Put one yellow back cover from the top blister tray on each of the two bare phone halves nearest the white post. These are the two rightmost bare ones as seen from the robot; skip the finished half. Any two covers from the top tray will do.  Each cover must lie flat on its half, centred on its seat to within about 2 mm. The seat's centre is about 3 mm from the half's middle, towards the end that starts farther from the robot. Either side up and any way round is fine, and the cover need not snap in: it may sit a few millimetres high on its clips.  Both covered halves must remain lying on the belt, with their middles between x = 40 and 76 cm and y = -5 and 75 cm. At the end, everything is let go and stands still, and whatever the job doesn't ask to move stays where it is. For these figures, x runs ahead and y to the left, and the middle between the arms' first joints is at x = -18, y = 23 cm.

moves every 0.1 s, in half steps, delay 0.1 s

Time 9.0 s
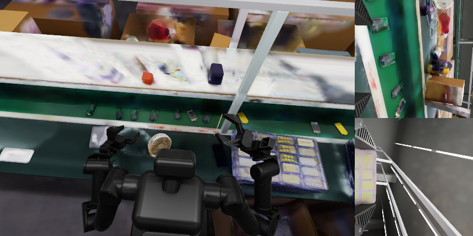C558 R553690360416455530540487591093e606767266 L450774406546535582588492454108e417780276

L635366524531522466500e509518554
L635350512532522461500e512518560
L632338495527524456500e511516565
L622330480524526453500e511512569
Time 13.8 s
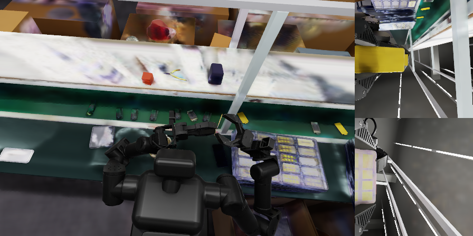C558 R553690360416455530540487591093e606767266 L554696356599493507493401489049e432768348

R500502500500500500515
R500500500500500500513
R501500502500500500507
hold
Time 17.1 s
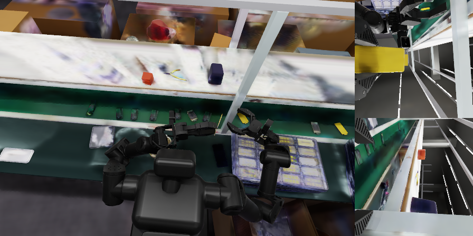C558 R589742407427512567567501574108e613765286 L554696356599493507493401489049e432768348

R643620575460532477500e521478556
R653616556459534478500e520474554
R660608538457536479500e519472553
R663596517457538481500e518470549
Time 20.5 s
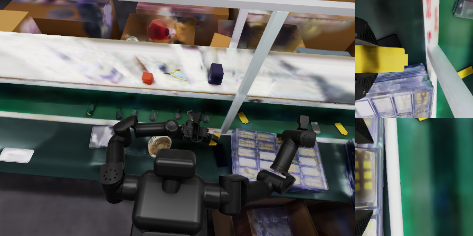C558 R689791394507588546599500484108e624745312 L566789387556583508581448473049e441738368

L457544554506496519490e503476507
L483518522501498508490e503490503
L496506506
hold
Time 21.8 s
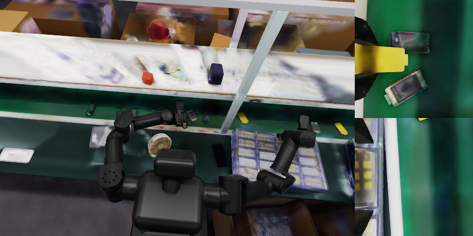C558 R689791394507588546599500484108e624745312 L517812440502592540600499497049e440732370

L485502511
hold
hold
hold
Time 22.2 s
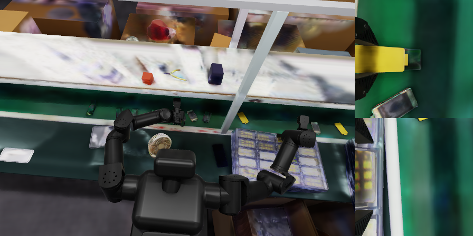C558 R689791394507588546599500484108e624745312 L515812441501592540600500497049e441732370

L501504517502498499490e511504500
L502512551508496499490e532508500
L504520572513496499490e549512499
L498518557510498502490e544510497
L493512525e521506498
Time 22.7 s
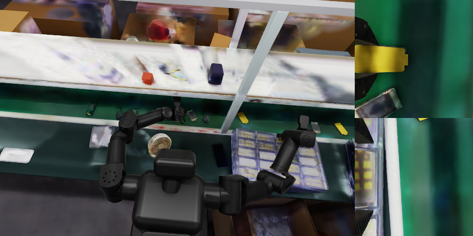C558 R689791394507588546599500484108e624745312 L515815453501588547600500499049e446733370

L498504505
hold
L504502498
hold
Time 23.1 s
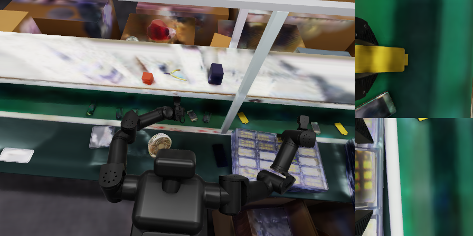C558 R689791394507588546599500484108e624745312 L515815453500588547600500499049e448734370

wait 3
L500502496
L499502492
L498504494
L497506499
L498506501
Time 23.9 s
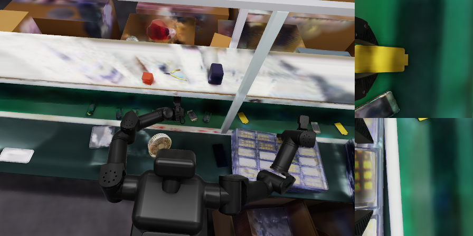C558 R689791394507588546599500484108e624745312 L515816452500588547600500499049e447734370

L498504501
hold
hold
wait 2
L500502500500498500516
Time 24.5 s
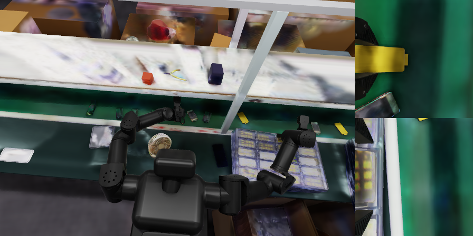C558 R689791394507588546599500484108e624745312 L515817452500588547600500499049e447735370

L500502500500498500516
L500500500500500500513
L498500501500500500506
hold
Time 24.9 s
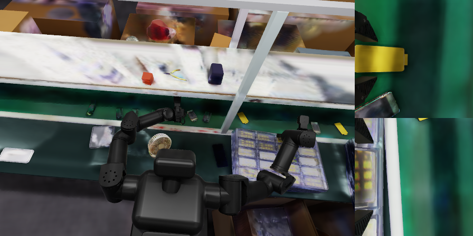C558 R689791394507588546599500484108e624745312 L515817452500588547600500499064e447735369

hold
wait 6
L502488484496500500500e490496502
L504458451488498498500e467490503
L504428427487500499500e448486504
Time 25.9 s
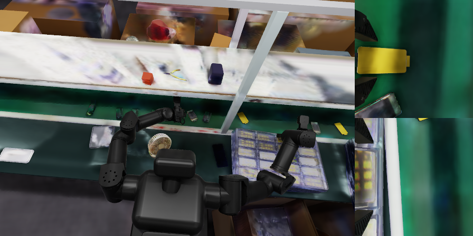C558 R689791394507588546599500484108e624745312 L514814448499590543600501501064e445734370

L509430438490504498500e455486501
L511464469495504498500e481494501
L506490493
hold
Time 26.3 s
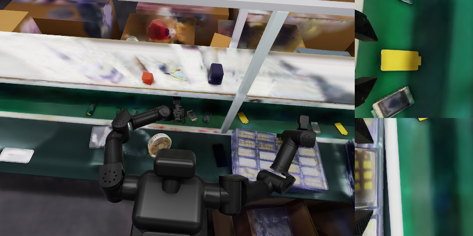C558 R689791394507588546599500484108e624745312 L515806440500592539600500500064e439732370

hold
hold
hold
hold
hold
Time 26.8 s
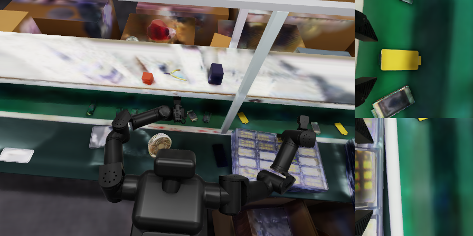C558 R689791394507588546599500484108e623746312 L515806440500592539600500499064e439732370

hold
R500508500500500500491
R499516498500500500491
R497520499500502500492
R497520499
R497514499
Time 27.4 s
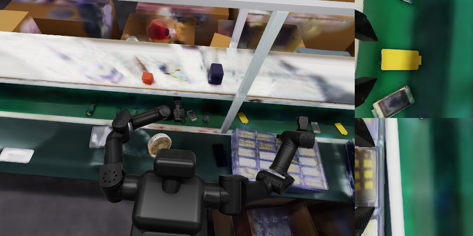C558 R689794393508588546599500483099e623747312 L515806440500592539600500499064e439732370

R498512501
R498510501
R498506501
R497504499
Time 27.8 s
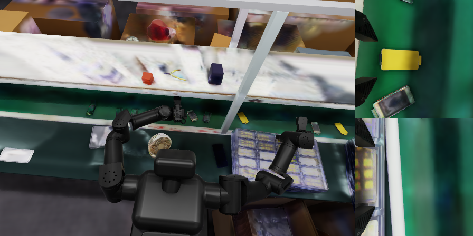C558 R689795393508588546599499483099e622747312 L515806440500592539600500499064e439732370

R497504499
R496504502501500502484
R496504502501500502484
R496504502500500500487
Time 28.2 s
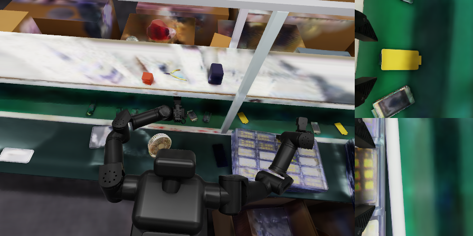C558 R689795394508588547599500483093e622747312 L515806440500592539600500499064e439732370

R497506499498500501491
R497506499498500501491
R497506497498500501491
R497494497
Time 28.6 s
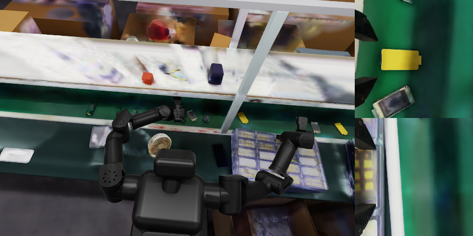C558 R689795394508588547599500483093e623747312 L515806440500592539600500499064e439732370

R497482497
R502472499
R505462502
R505460502
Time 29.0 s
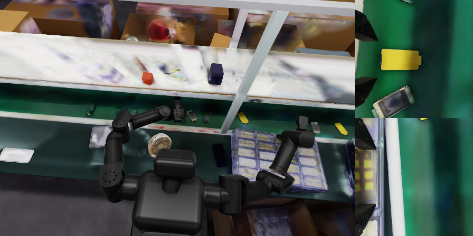C558 R688792393507589546599501483093e623746312 L515806440500592539600500499064e439732370

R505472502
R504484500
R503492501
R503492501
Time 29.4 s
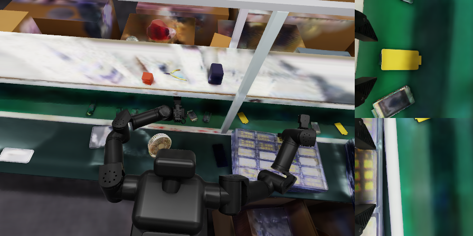C558 R688789393507589546599500483093e624744312 L515806440500592539600500499064e439732370

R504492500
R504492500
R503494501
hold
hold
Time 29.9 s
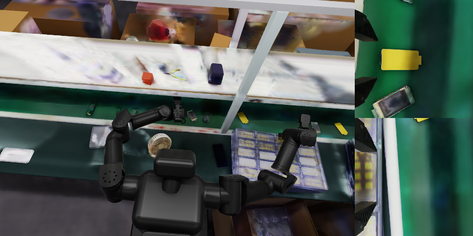C558 R689788394508588546599500483084e624744312 L515806440500592539600500499064e439732370

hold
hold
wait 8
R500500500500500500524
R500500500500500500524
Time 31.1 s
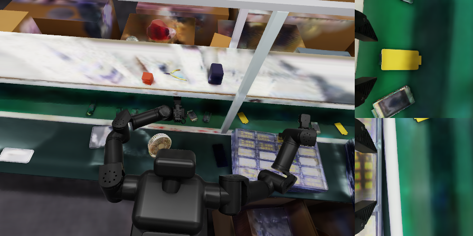C558 R689788394508588546599500483088e624744312 L515806440500592538600500499064e439732370

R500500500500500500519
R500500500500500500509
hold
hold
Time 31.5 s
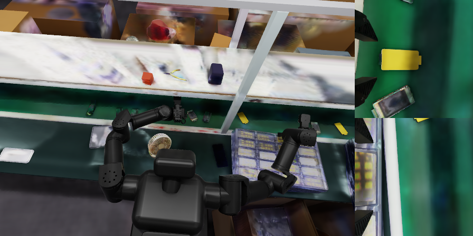C558 R689788394508588546599500483108e624744312 L515806440500592538600500499064e439732370

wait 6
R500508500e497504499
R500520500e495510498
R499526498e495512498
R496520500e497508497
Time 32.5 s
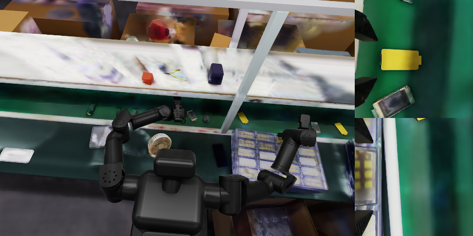C558 R689790394508588546599499483108e624745312 L515806440500592538600500499065e439732370

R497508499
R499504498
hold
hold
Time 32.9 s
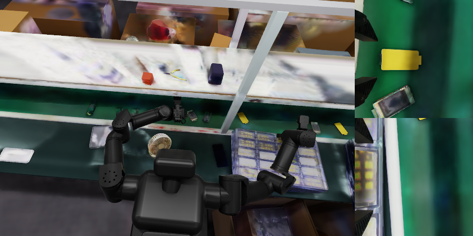C558 R689791393508588546599500483108e624745312 L515806440500592538600500499065e439732370

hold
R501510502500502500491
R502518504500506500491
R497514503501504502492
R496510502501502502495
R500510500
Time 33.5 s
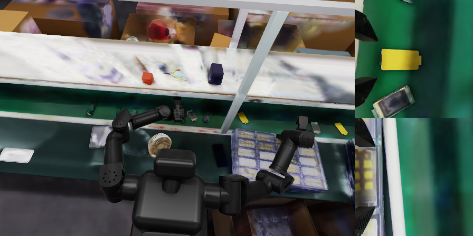C558 R689793394509588546598500481099e623746312 L515806440500592538600500499065e439732370

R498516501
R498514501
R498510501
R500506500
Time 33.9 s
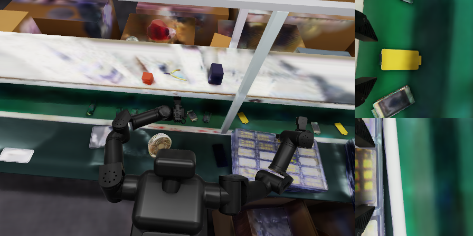C558 R689795394509588546598500481099e622747312 L515806440500592538600500499065e439732370

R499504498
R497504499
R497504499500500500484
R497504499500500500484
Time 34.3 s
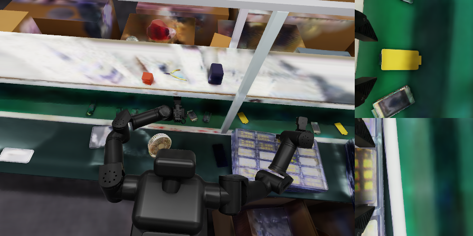C558 R689795394509588546598500481097e622747312 L515806440500592538600500499065e439732370

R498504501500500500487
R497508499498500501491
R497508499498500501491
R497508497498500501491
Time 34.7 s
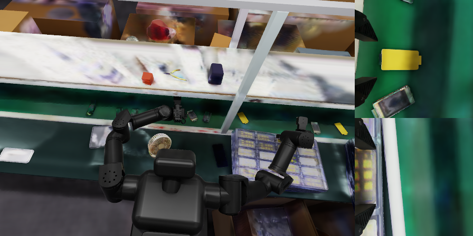C558 R689795394509588547598500481093e622747312 L515806440500592538600500499065e439732370

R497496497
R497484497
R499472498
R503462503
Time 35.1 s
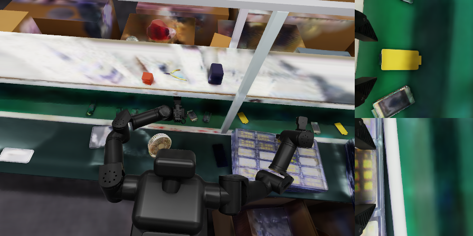C558 R688794394509589546598500481093e623746312 L515806440500592538600500499065e439732370

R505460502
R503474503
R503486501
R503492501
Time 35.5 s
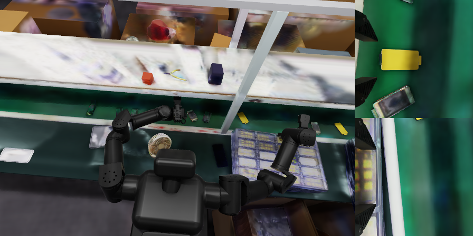C558 R689789394509589546598500481093e624744312 L515806440500592538600500499065e439732370

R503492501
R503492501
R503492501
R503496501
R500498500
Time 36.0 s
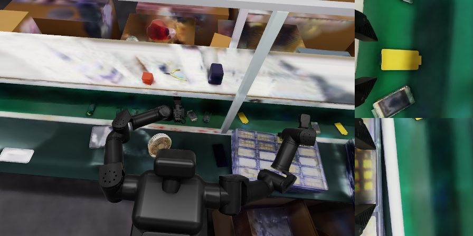C558 R689788394509588546598500481093e624744312 L515806440500592538600500499065e439732370

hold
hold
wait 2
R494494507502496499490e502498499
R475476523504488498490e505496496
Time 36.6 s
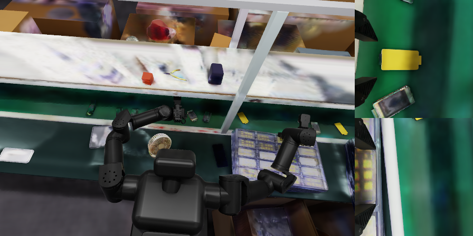C558 R688788394509588546598500482093e624744312 L515806440500592538600500499065e439732370

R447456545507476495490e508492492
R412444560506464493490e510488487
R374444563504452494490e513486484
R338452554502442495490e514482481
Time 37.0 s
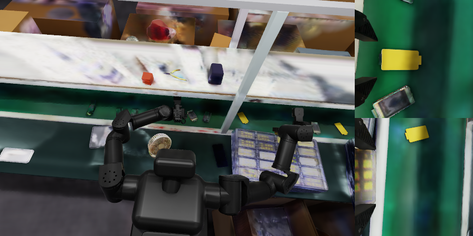C558 R671777406499586552600498506093e626742310 L515806440500592538600500499065e439732370

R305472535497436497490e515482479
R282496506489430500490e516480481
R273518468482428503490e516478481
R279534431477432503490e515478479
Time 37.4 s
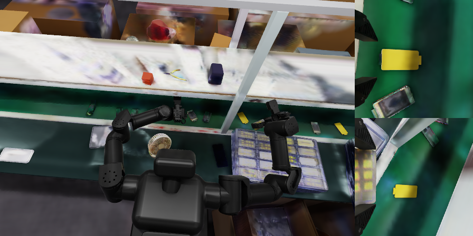C558 R627774408474588540585502552093e629738306 L515806440500592538600500499065e439732370

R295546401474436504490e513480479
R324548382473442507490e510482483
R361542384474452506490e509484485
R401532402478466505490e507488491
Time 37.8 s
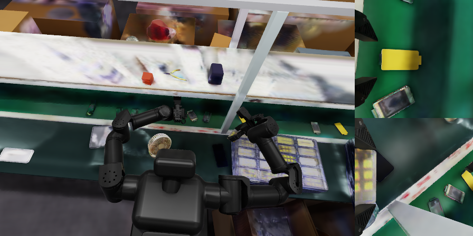C558 R590783386459591510557517580093e631734303 L515806440500592538600500499065e439732370

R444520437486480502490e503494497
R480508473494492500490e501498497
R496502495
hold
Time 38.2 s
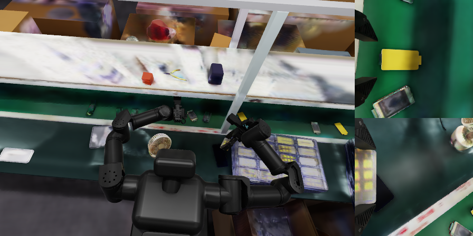C558 R583785378458591500550523584093e632733302 L515806440500592538600500499065e439732370

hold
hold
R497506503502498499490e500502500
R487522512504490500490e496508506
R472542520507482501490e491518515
